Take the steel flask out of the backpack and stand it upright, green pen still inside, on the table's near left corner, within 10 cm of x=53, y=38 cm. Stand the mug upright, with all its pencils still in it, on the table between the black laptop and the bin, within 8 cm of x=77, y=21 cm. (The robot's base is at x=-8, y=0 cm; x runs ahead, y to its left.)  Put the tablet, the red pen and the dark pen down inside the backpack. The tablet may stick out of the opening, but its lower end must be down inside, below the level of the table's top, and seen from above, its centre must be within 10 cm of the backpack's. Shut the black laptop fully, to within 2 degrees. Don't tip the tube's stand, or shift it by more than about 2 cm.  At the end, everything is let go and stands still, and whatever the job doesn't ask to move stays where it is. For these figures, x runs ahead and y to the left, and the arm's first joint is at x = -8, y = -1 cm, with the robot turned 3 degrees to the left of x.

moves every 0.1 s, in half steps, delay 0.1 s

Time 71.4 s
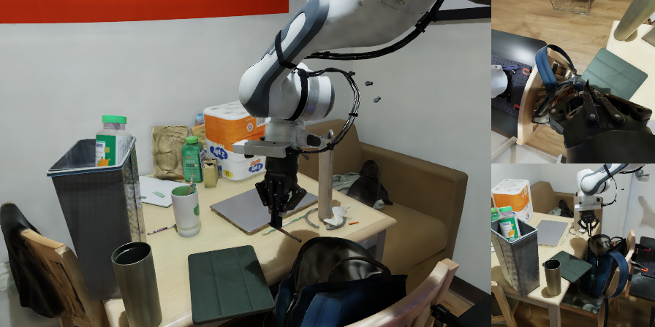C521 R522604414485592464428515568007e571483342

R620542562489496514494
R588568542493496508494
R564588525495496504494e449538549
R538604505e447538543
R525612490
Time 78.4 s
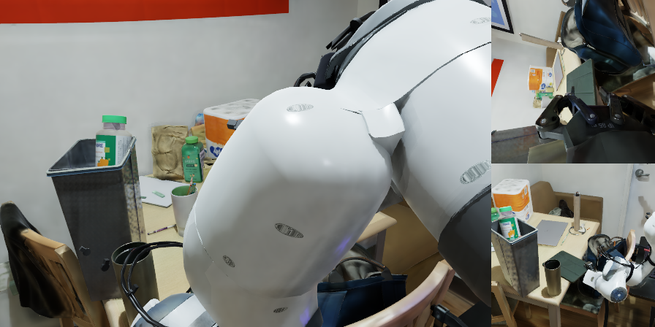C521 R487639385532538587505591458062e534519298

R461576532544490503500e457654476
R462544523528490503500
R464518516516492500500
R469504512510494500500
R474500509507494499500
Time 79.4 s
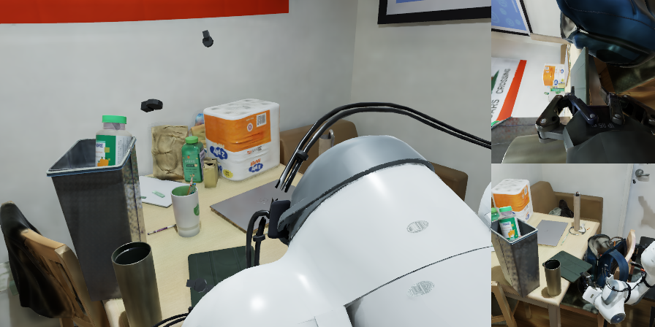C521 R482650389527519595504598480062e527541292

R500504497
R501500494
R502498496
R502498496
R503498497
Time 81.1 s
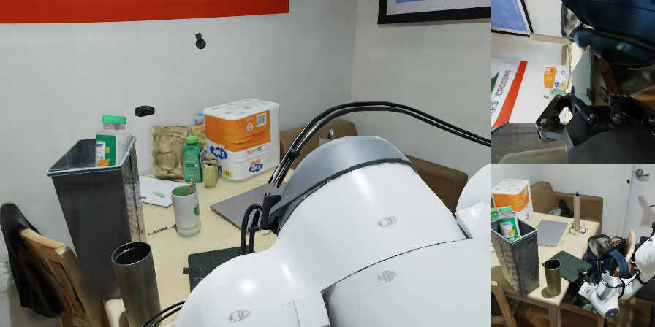C521 R485651399528517594504598481062e525543297

R503506526
R497492513498496501460
R495478509498494501460
R495466509498494501460
R496456508497494500460
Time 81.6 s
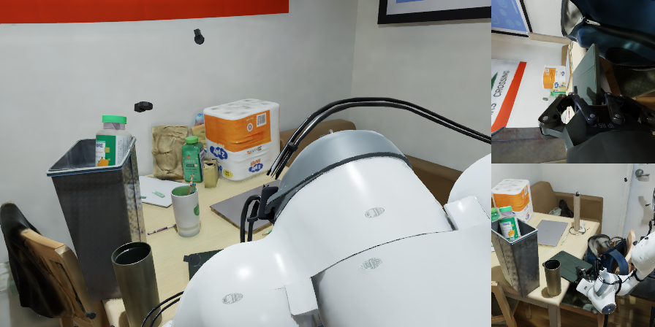C521 R486650404529518594504598480046e524542299

R498442510499496498460
R499434514500496500469
R500444516500496497478
R501458514500496497486
R503476510497498497487
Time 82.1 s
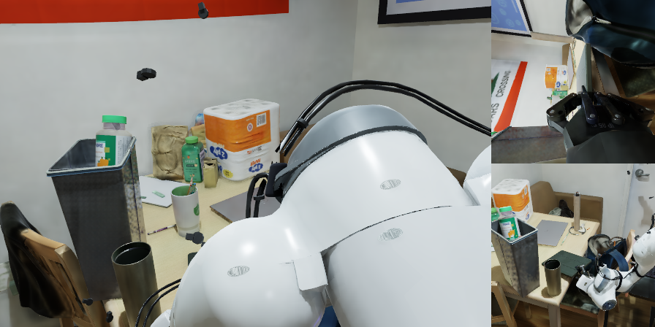C521 R485644404527518594502598480014e526537298

R505480509499498496487
R503480510499498496487
R503480510
R502480509
R502484506
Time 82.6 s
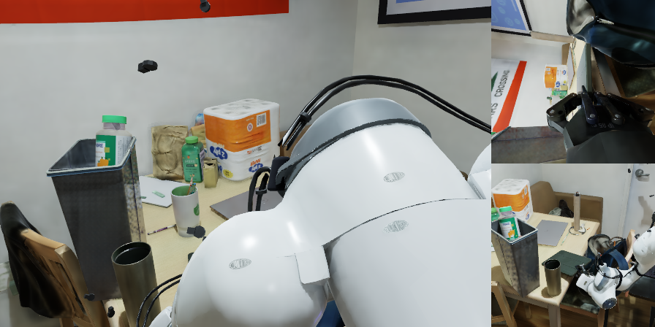C521 R486643405527519594503598479014e526536298

R500488503
R500492500
R499494498
R497498497
R497498497
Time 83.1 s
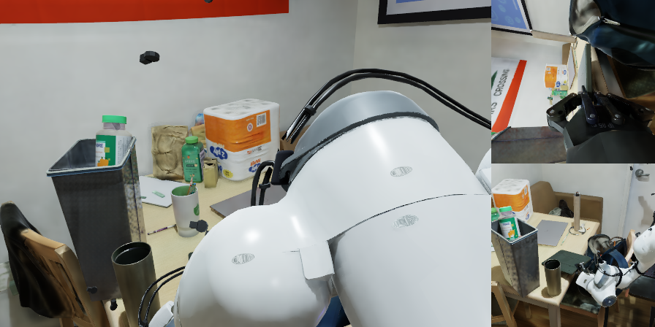C521 R486641406527519594504598479014e527535298

R497500497
R497500497
R497500497
R497500497
R497500497
R497500497
R497500497
R496478508489500499490
R495456517475500495490
R497422534457500491490
R499398547440500490490
R511374561424502489490
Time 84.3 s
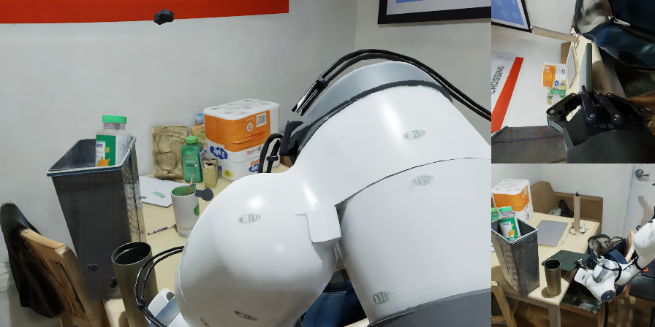C521 R484633408528528592510594468014e531524303

R523358569416502488490
R544344567414502490490
R561338559416504491490
R578336532433502497490
R584332512452498501490
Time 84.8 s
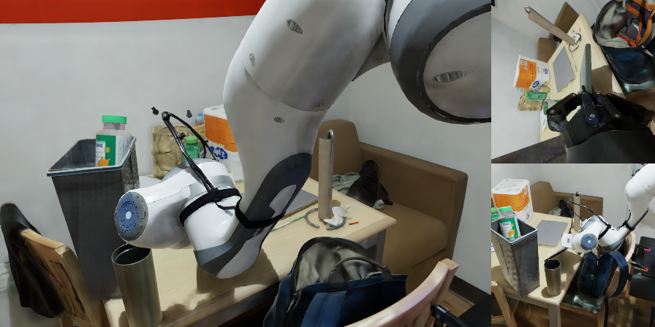C521 R489609421534561572517571432014e546497322

R589334492467498504490
R591336482474496506490
R597336483479494506490
R602332489481494508490
R616344491475492507490
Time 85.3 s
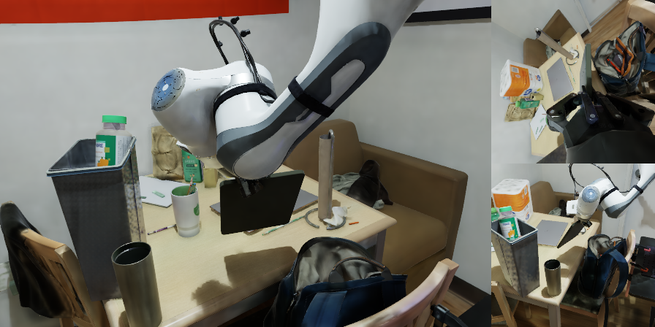C521 R508581421537573557518555418014e578480333

R629354493469492510490
R645382491461490509490e721514531
R657404491454488509490e706530516
R665436487448488509490
R661458480444490507490
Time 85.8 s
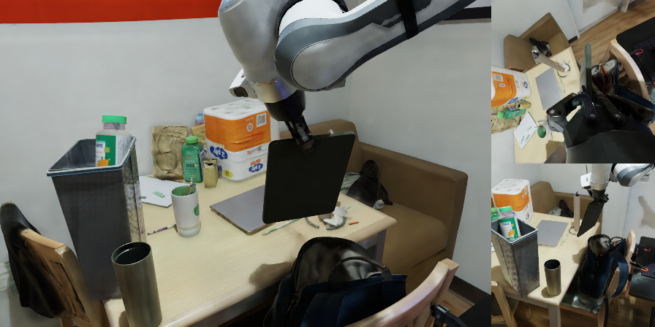C521 R537562419538584538522532408014e614479341

R630476479449490508490
R601488482458492508490
R549486491475496510490
R513480500489498509490
R488472504499500508490
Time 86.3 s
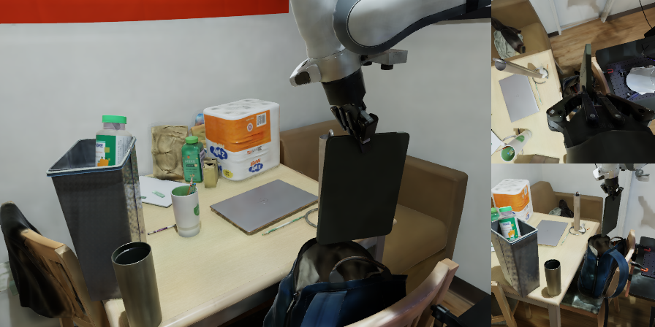C521 R562563415537592513527503404014e636486342

R479468509502502506490
R480468511502502506490
R479466512504502505490
R483468514504502505490
R489474514
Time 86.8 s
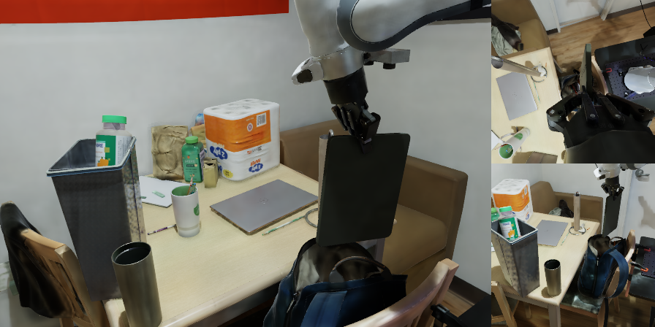C521 R561562414536593512528502404014e637487342

R494484512
R502494509
R504502505
R503504500
R500504500
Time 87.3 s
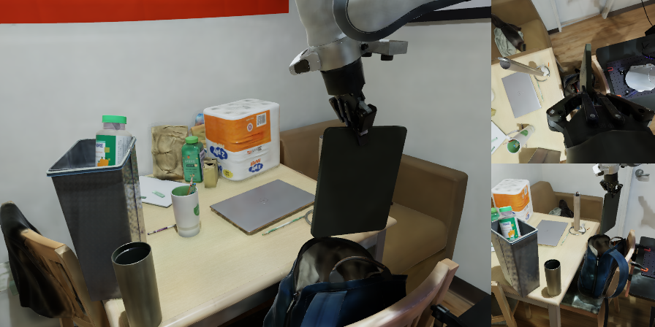C521 R560559416535593513526504404014e635486341

hold
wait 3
R497524500
R496550498500498503490
R493572498
R495588497
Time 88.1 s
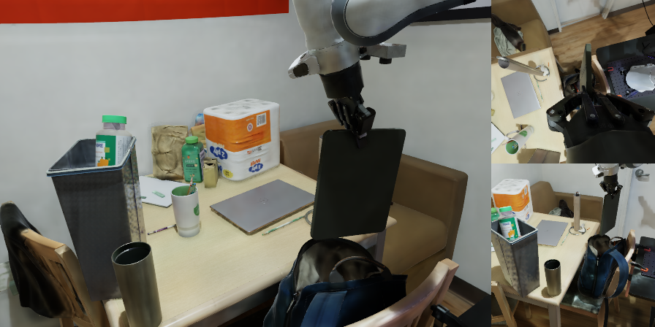C521 R559561416535593513527503404014e634485341

R496592498
R496590498
R496588501
R494584502
R494578502
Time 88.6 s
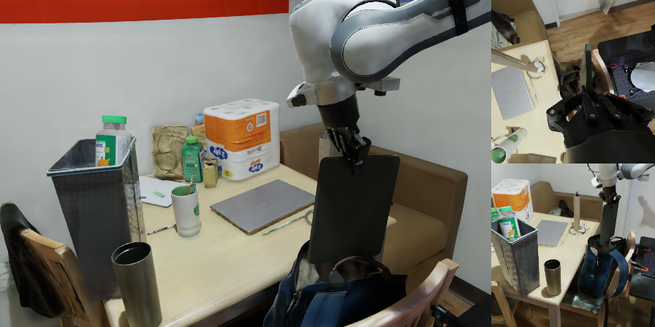C521 R558577415534594511528501404014e631484342

R493574501
R492570499
R490568498
R492566496e468492511
R492566496e464490509
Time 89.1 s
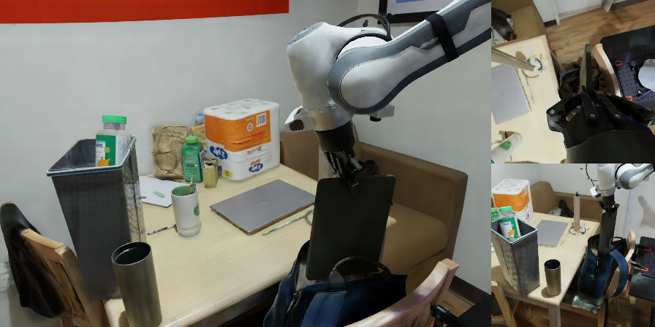C521 R557588415534593511528501404014e626482343

R492568496
R495568497
R492568493
R491568492505504496490
R488568492503504495490
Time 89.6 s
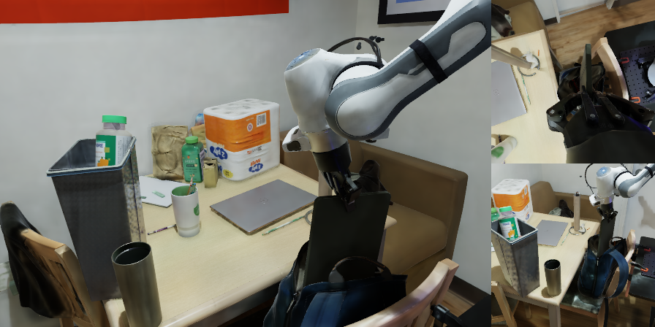C521 R556598416534593512529502404014e618480344

R487568490503504495490
R485564484505504493490
R485560479509506492490
R486554470512506493490
R487550464514506491490
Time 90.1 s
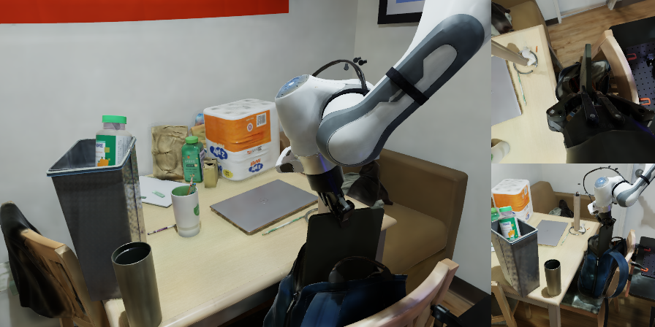C521 R553608415536592515529504404014e606478344

R487544462514506491490
R487540462516506492490
R487534464516506492490
R489530468516506492490
R492528471515506490490
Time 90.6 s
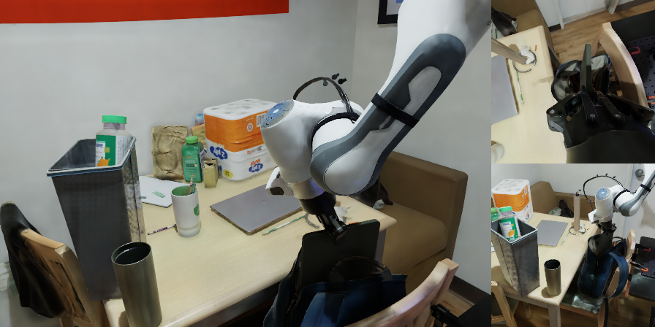C521 R549614409541589521529510405014e595478342

R492526471515506490490
R497520477512506493490
R502516483509506495490
R506510488504506499490
R508508491504506502490
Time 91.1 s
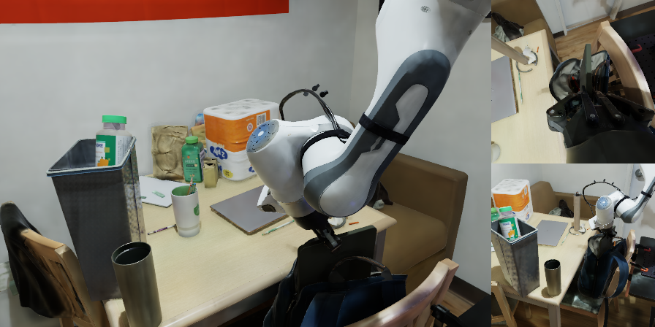C521 R547617406545585527530514406014e586478339

R508506491503506503490
R508504491503506503490
R508504491501506502490
R507504492
R507504492
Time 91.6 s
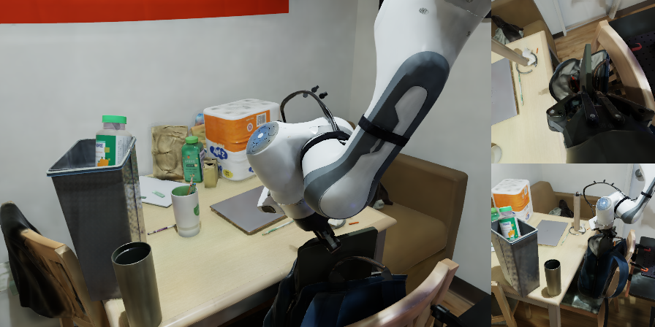C521 R547618406546585527528516405014e585478338

R505502493
R505502493
R505502493
R505502496
R505500496
R505500496
R503500497
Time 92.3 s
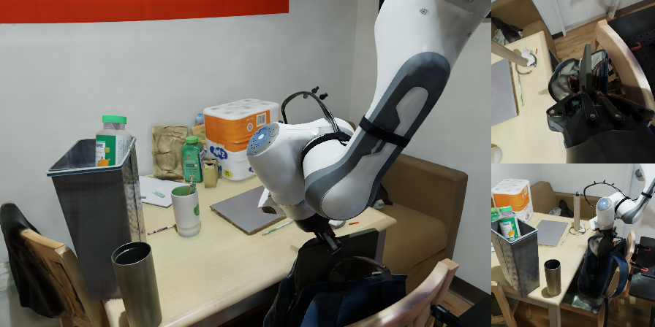C521 R547618406546585527527516405014e586478338

R503500497
hold
hold
hold
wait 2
R503500500500500500531
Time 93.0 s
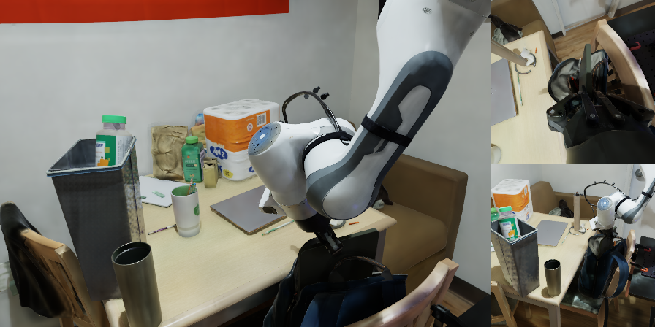C521 R547618405545585527527516405014e586478339

R503500500502500499531
R503500500502500499531
R498500501500500500522
R495500504501500502513
R495500504
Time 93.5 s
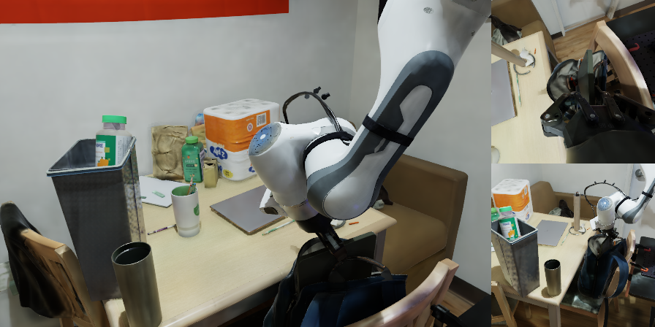C521 R548618405546585526527515405043e587478339

R485478497
R474456490
R461432483
R450416476
R450404474501498502540
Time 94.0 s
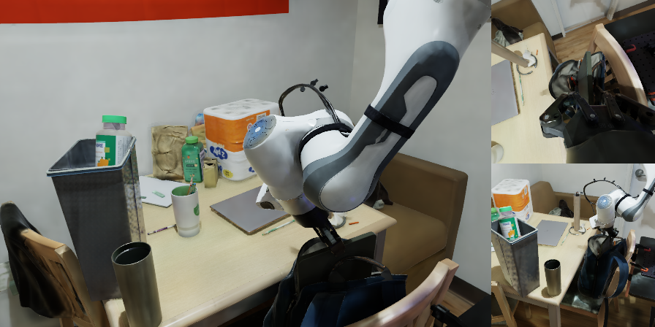C521 R546613404546584527527515405045e592478340

R453396474501498502540
R460396476500500503540
R468400480500500503532
R477432485498500501523
R486462486498500501515
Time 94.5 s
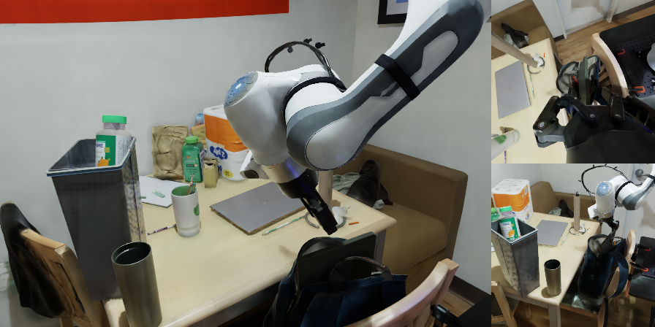C521 R539595401546585528527516405078e604478343

R490486488499498498506
R491496489
R491500489
R491500489
R491500492
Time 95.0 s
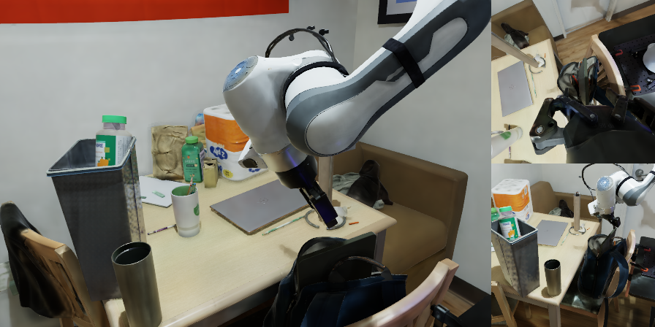C521 R538591400545585527527516405089e607478344

R493502495
R496502498
R500502500
hold
hold
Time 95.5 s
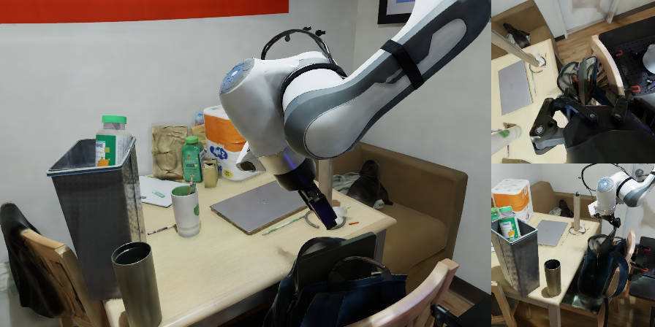C521 R538592399546584528528516405089e607478344

hold
hold
hold
hold
hold
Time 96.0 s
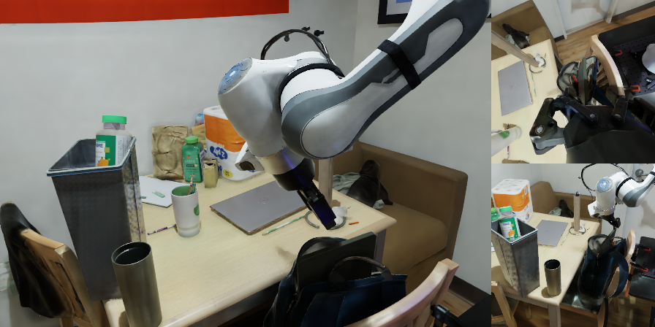C521 R538591399546584528527516405089e606478343

hold
hold
hold
hold
hold
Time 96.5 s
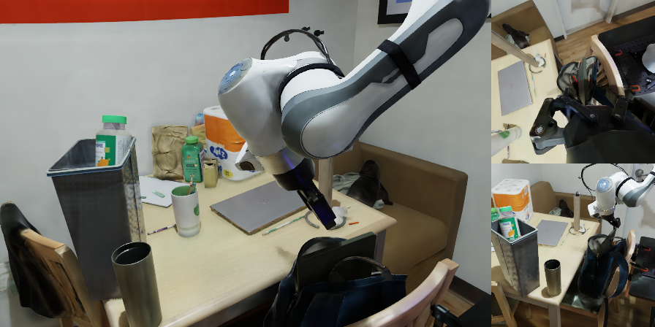C521 R538591399546584528527516405089e606478343

hold
hold
hold
hold
hold
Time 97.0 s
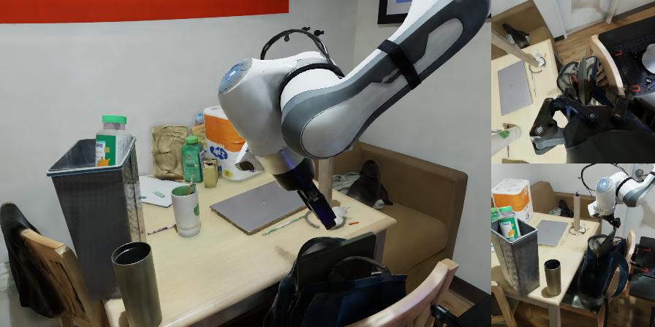C521 R538591399546584528528516405089e606478343

done
